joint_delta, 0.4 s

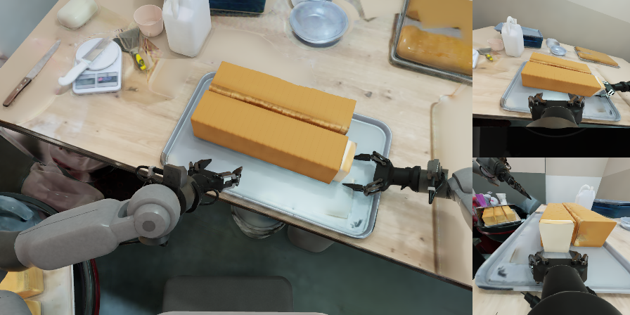R joints 15 21 -89 57 77 32 -66, 513 -363 17, 32 82 -47, 94 -34 5, 89. L joints 3 -44 42 -127 -110 22 -61, 470 -5 152, 66 -42 -63, -35 -91 24, 89. Camera 115 -34 935, 43 0 -90, 1 -100 0

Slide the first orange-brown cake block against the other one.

R547447513511489469443500
